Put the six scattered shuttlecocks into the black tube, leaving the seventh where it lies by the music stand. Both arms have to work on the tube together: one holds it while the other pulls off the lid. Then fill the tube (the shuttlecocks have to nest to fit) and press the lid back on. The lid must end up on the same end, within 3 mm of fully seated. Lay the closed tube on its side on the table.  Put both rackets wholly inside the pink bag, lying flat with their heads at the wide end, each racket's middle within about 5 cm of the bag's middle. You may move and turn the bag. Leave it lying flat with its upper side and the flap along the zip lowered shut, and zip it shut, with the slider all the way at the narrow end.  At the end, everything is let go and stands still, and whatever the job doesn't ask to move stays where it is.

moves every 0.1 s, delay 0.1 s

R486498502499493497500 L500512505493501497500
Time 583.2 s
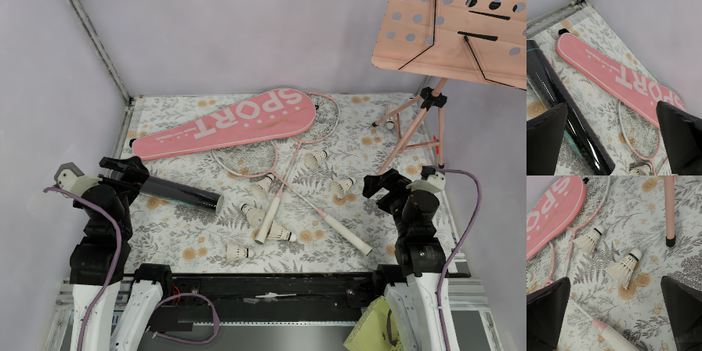C559 R574693362504532595585548480087 L407662355461518590567439541087

R473495504499485494500 L501524509486501495500
R461493506498479491500 L501534514479501493500
R459486508500477489500 L503537515477502491500
R458476509503476489500 L504533513478502489500
R458472510506476490500 L503531511480502489500
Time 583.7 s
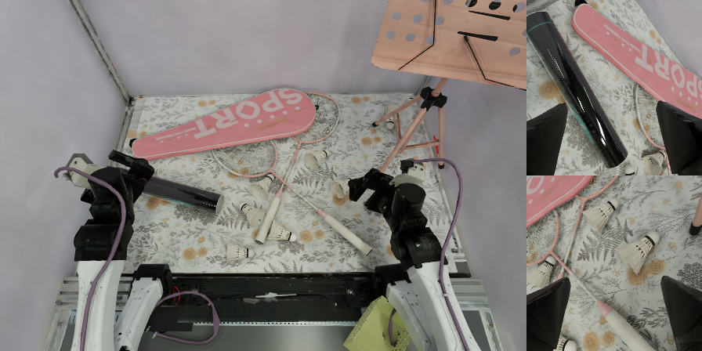C559 R561696363486541590592540496087 L407676360463543582564447556087

R457471511507475491500 L504528510481501488500
R456471511508474491500 L504528511481501488500
R456469511508474492500 L504528511481500487500
R454468511509473492500 L504527511482499486500
R453467511510473493500 L503526510482497486500
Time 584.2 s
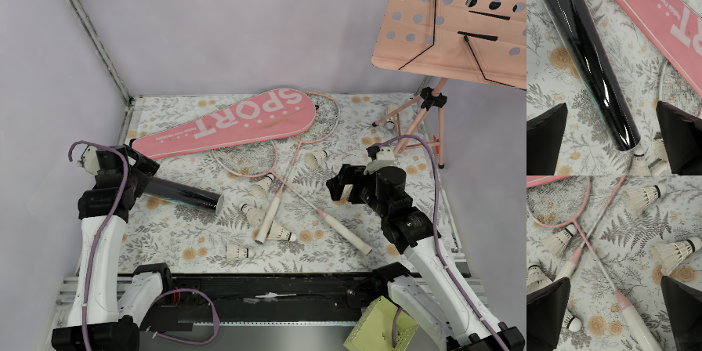C559 R544694366464547581592530524087 L408693365472571565557458571087

R452469511510472494500 L504526510482497486500
R452469510511472495500 L503523510484496485500
R452468510512472496500 L503523510484495485500
R451468509512471497500 L502524509483494485500
R450469509512471497500 L503523510483493485500
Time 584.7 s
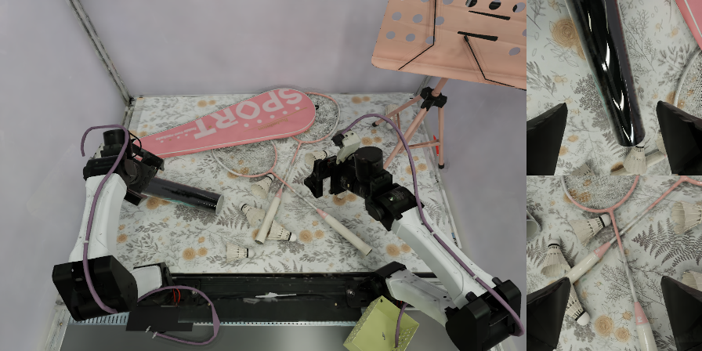C559 R526692369444550566582521554087 L409707369484589542546469583087

R450469509512471498500 L503523510483493484500
R449470508513470499500 L503524508483492484500
R450470507513470499500 L503524508482492484500
R450471507513470500500 L504524507482492484500
R449471506513469501500 L504513504487494488500
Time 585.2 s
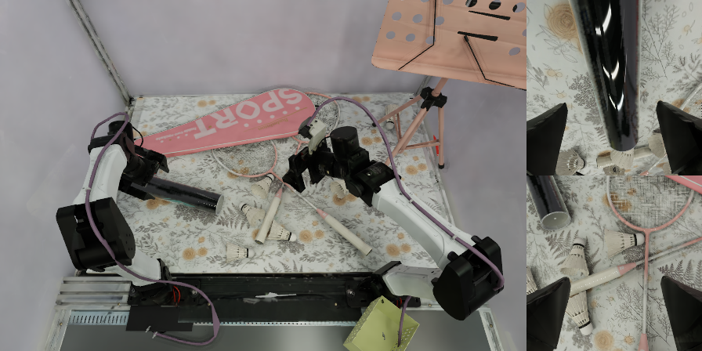C559 R508687373427549548561513578087 L409721374498598519535483592087

R450473504512469501500 L503503499493495492500
R454476501510471501500 L503494495497497496500
R460479498509473501500 L501490496499498498500
R467481496508477501500 L500491497
R478484495506483501500 L499491497
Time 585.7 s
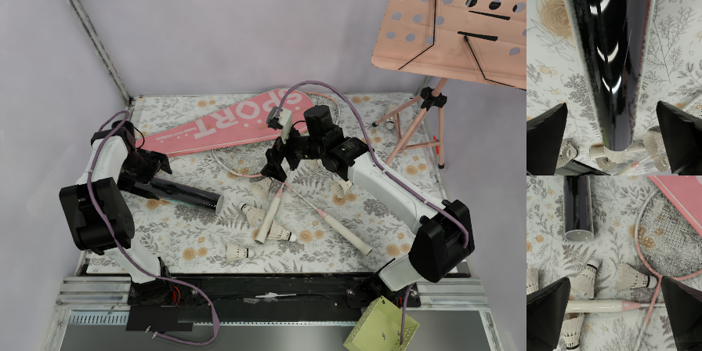C559 R491683376417547529536506593087 L411724374504599513531487594087

R481485495505486501500 L499493497
R484485495504487502500 L499495497
R483485496504488502500 L500496498
R484486496504488502500 L500497500
R486487496503489501500 L500497501
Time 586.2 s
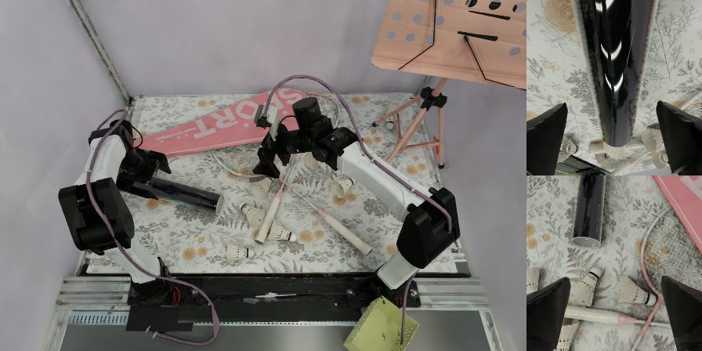C559 R485682376413547519522502597087 L410722373505599511530488595087

R486487496503490502500 L500497501
R487487496503490502500 L500498501
R488488495503491502500
R490487495503492502500
R493487495502494502500
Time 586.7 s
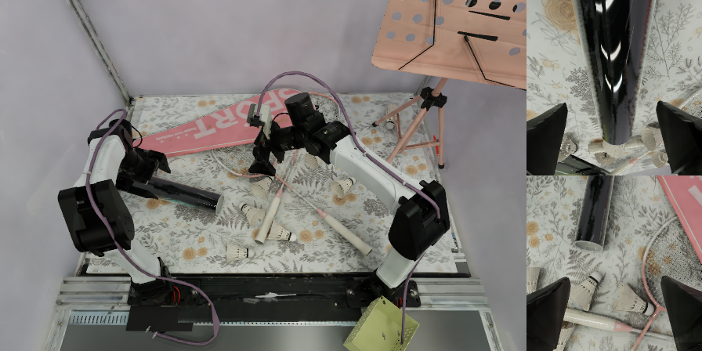C559 R481681376413547513516501599087 L410721373504599512530487594087

R495488495502495502500
R496488495502496502500
R496488495502496502500
R496488496501496502500
R496489496501497502500
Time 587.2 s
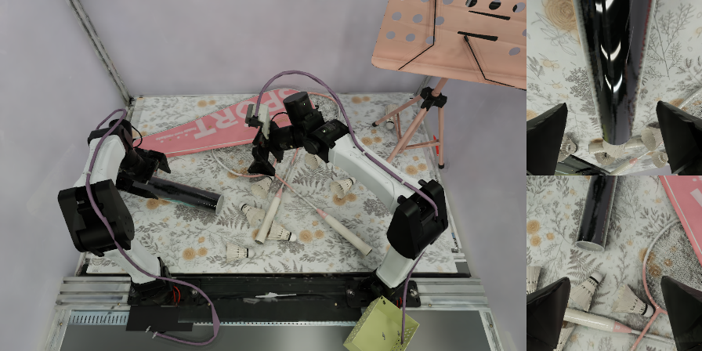C559 R480680375412547512513500599087 L410721373504599512530487594087

R497493497
R499499498
hold
hold
hold
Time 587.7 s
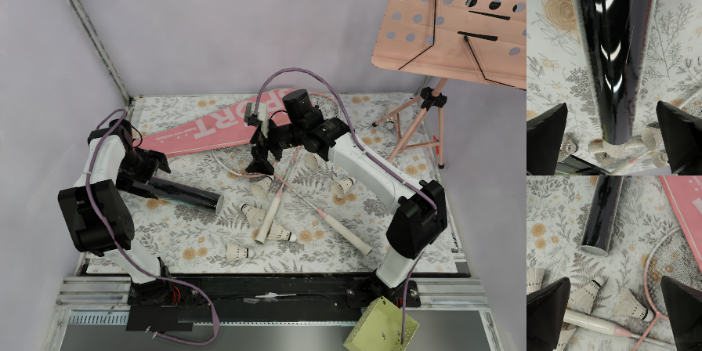C559 R479678374411545509511500599087 L410721373504599512530487594087

hold
L500516503
L500530506
L500537507
L501545507
L501547508
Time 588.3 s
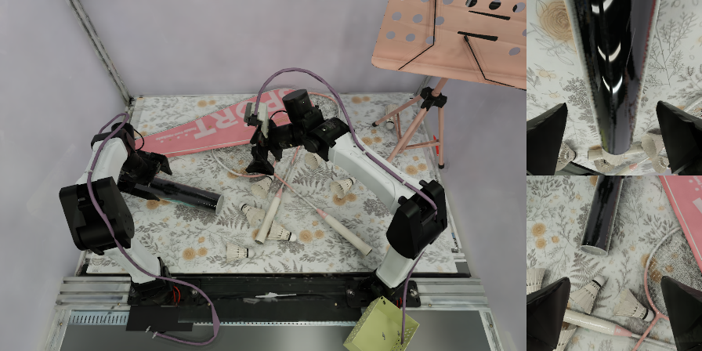C559 R479678374411545509511500599087 L410727374504599513530487595087

L501542508
L501536507
L501524506
L501516503
L502511500
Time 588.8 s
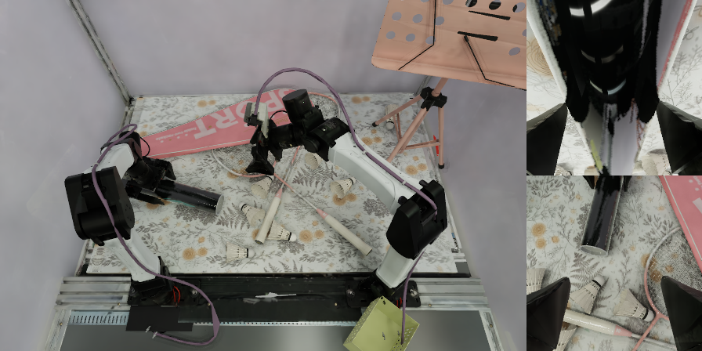C559 R479678374411545509511500599087 L410738376504599513529486595087

L502510497
L503510496498500500460
L503511495498500500460
L502509495498500500460
L502508496498500500460
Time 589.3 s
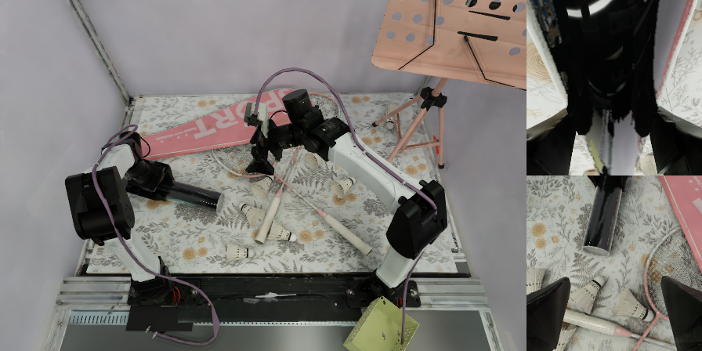C559 R479678374411545510511500599087 L410738377504599515529485595066

L502508496498500499460
L503508496498500499460
L503508496
L502508496
L502491496
L503473496
L508457498499497493490
L512442501502494488490
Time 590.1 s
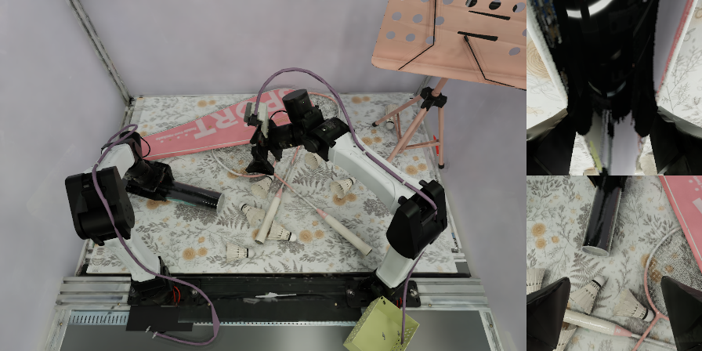C559 R479678374411545510511500599087 L410737376504599513529486595066

L516444504506491483490
L521449502507489478490
L522457501506487475490
L523462503507486474490
L524462506508486473490
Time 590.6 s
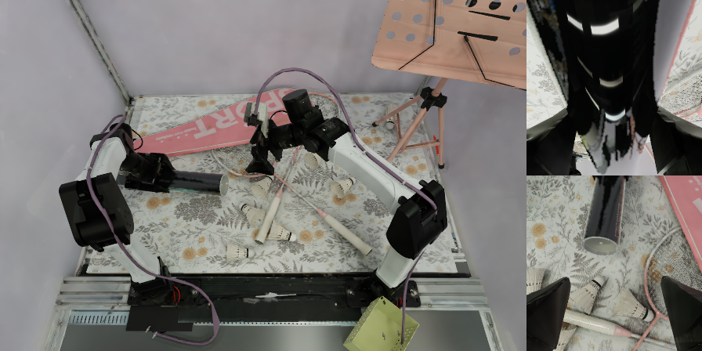C559 R479678374411545510511500599087 L416724378522596517515479597065

L525461506509486473490
L518468505508489479490
L511475505507493486490
L506481505506496492490
L503484504505498495490
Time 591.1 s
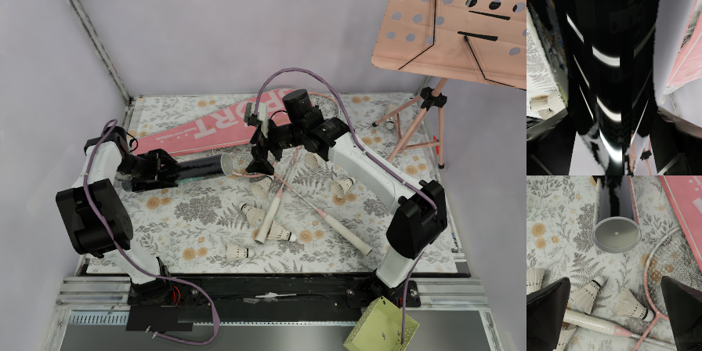C559 R479678374411545510511500599087 L424718379540588526497473596065

L501485502505499497490
L501486501505499497490
L500487501504499498490
L500491501503500499490
L501496501
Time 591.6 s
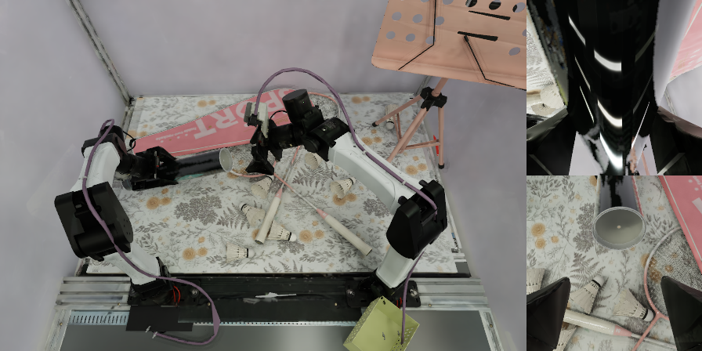C559 R479678374411545510511500599087 L424715380542586530495470595065

hold
hold
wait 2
R487508502500500501500
R475516505501499502500
R467523506500499503500
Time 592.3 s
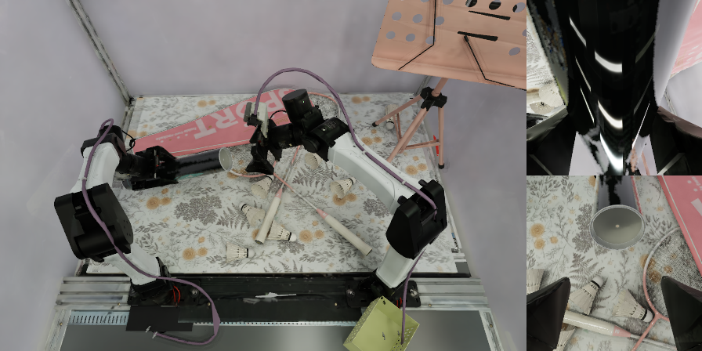C559 R477679375411545510510498599087 L424714380542585530494469595065

R462526505
R462524506
R468517505
R472510505 L500502499
R483500504501502503500 L499502499
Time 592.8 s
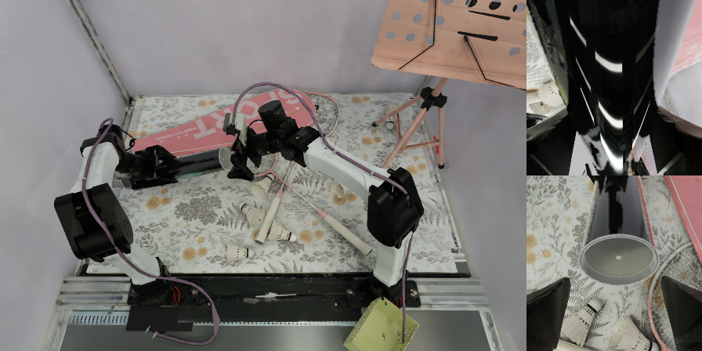C559 R465690376411545507508500600087 L424714380542585531494469595065

R491493503502502503500 L499502499
R496493502501501503500 L500502500
R498495501 L500502500
R499496499500500501460 L500502500
R499497499499500501460
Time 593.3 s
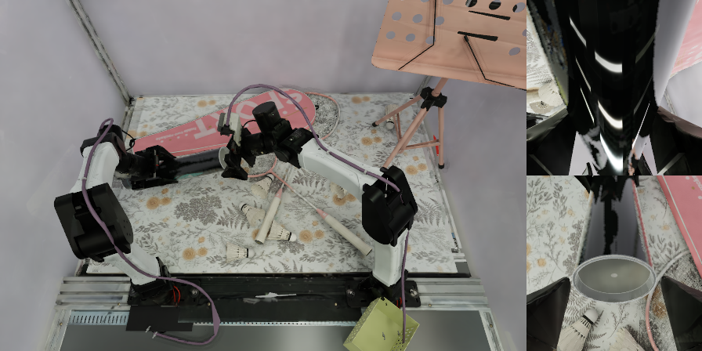C559 R462689378410543509509499600077 L424714380542586530494469595065

R499497499499500501460
R499497499499500501460
R500497499500500501460
R500498499500500501460
R499498499
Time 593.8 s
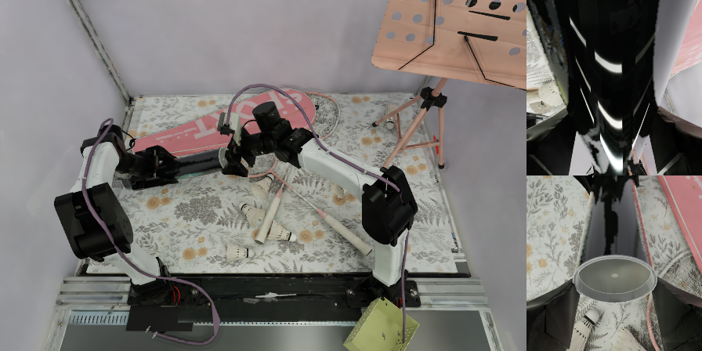C559 R462690377410543509510500600067 L424714380542586530494470595065

R500498499
R507495499
R513492498
R519490498
R521488495
R524487494
R524487495 L497501500
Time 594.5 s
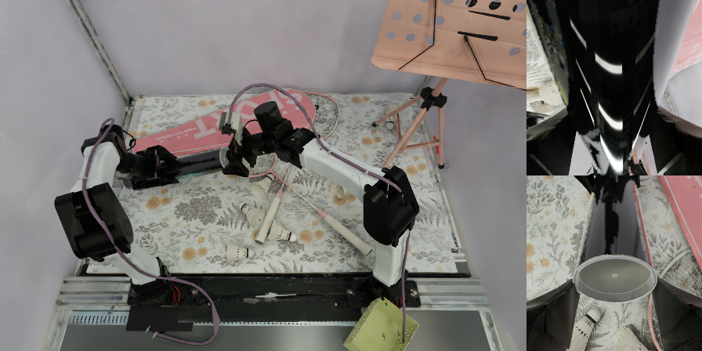C559 R462689377410542508510500600067 L425714380543585530495469595065

R524489496 L495502500
R525490497 L494503501
R527490497 L493503502500498503490
R526488496 L495502501
R518495491 L502499500
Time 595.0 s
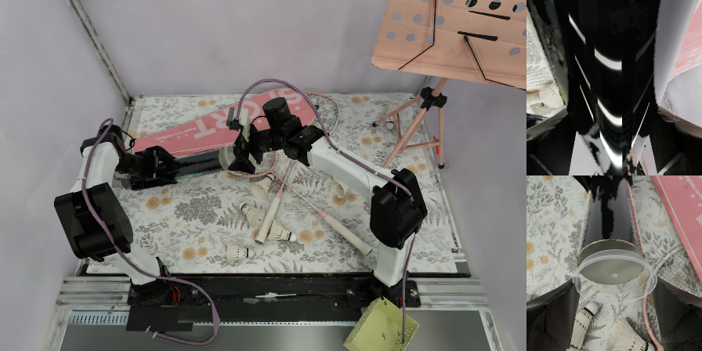C559 R468683379409540511512498599067 L423715380540587530494470595065

R513504488498497497490 L505498500
R511509490497498496490 L505498500501501497490
R511510491497498496490 L505498500500501497490
R510509491498498497490 L505498499
R510509492498498497490 L505498499
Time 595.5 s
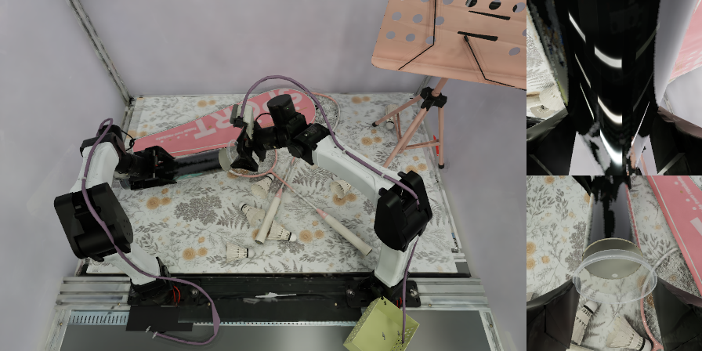C559 R469682378409540510511498599067 L423715380540587530494470595065

R509507493498499497490 L504498499
R506501496 L503499499
R503498498 L502499499
R501498499 L502500499
hold
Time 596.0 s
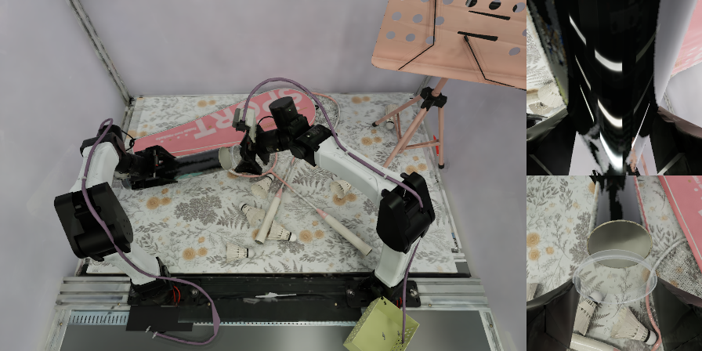C559 R471684376410543509509500600067 L424714380542586530494469595065

hold
hold
R514505500497504495490
R529509499495509490490
R530509499495510490490
R537511501494513487490
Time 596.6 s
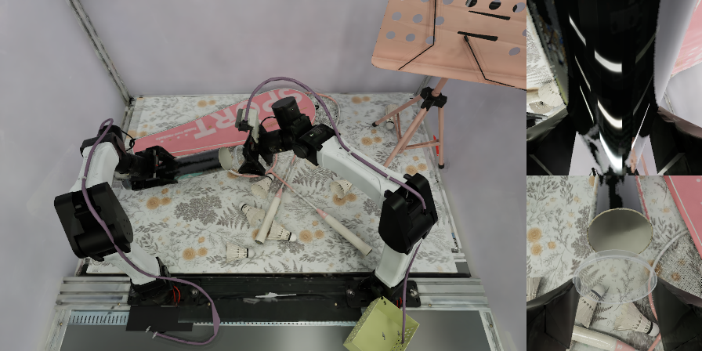C559 R475685375412546509512502599067 L424714380542586530494470595065

R539516503493514485490
R533518504493512486490
R537524505492513484490 L496499499501496498490
R540526505491514482490 L493498497501493496490
R534522505493512484490 L493498497501493496490
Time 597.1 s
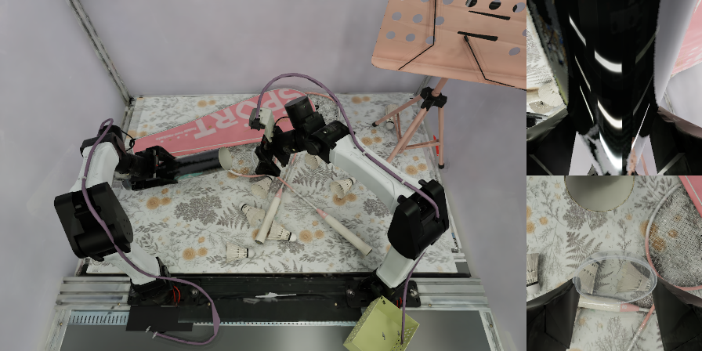C559 R487689376421558516525507597067 L424714380543585530493470595065

R537523507492512483490 L491497496501491495490
R537524509492512482490 L491494497503490494490
R531520509494510484490 L493493497504491495490
R532522514494510483490 L492491497504490494490
R533528516493510482490 L492490498505490494490
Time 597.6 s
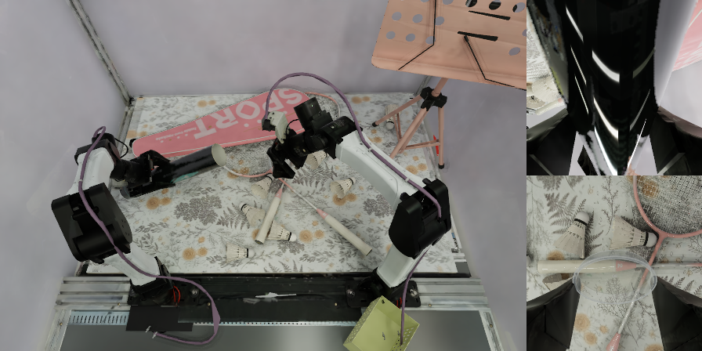C559 R501697377434573519539511591067 L421715378545583532483473595065

R529528516493509483490 L493491499504491495490
R533533517491510481490 L492492498504490495490
R534534517491510480490 L492491498504489494490
R529528516493509483490 L493491498504490495490
R533531515492509481490 L495492499504493496490
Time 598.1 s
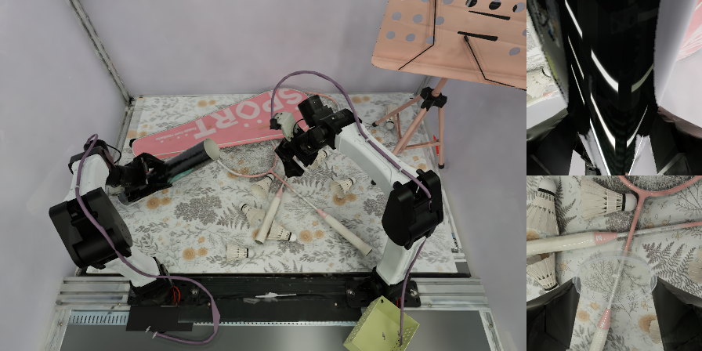C559 R513707383452586518552511585067 L418714376547580538470474592065

R536532515491510480490 L498493501503496498490
R531528514492508482490 L499494501503497499490
R534531515491509481490 L499495501503498499490
R537532513490510480490 L499495501503498500490
R532527512492508482490 L499495501503498500490
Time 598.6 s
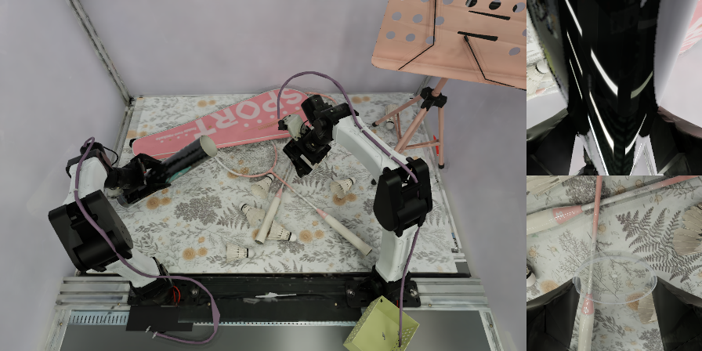C559 R523715386467593514561510579067 L418714376547579540467474591065

R535529512491509481490 L499496500
R534528510491509481490 L500498500
R532527511492509482490
R525522507493507485490
R523519504493507487490
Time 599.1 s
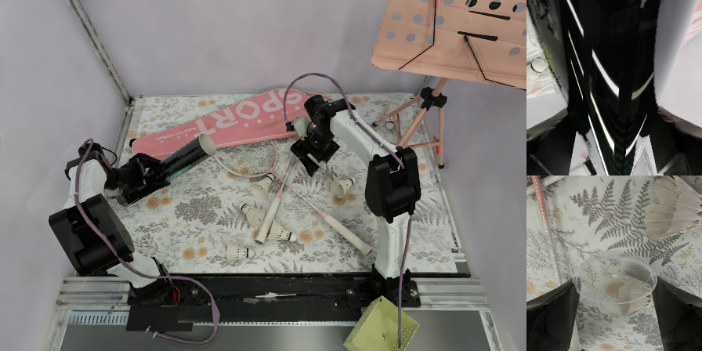C559 R534724391484598508568505573067 L417712376546577543465471589065

R520515504494506488490
R519515505495506488490
R519516505495506489490
R517516503494506489490
R515514503495505490490
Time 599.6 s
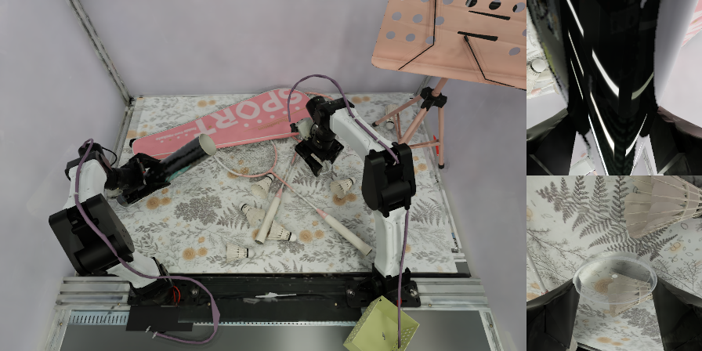C559 R539727393492600505572502570067 L417712376546577543465471589065

R514513503495505490490
R514513502495505491490
R514512502495505491490
R512511501496504492490
R510510500496503493490
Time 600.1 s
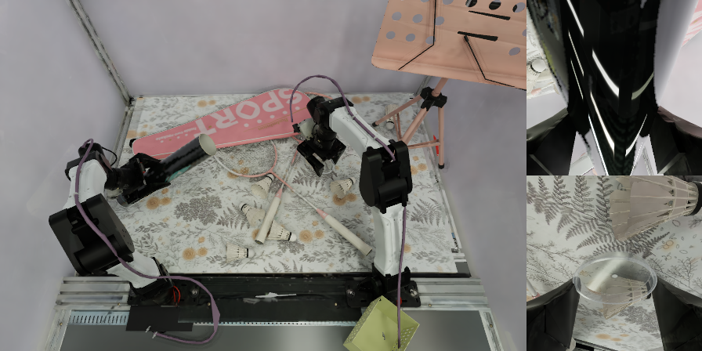C559 R542730394497600503574500567067 L417712376546577543465471589066

R508508499496503494490
R507508499497503494490
R507508499497503494490
R507508499497502494490
R506507499497502495490
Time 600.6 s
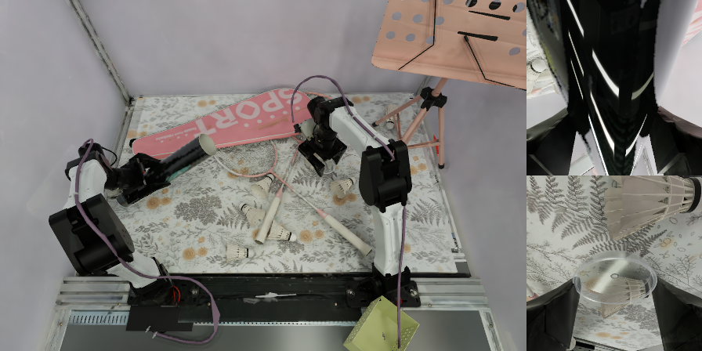C559 R544731394500600502575499566067 L417712376546577543465471589066

R504505499498501496490
R502501499
hold
hold
hold
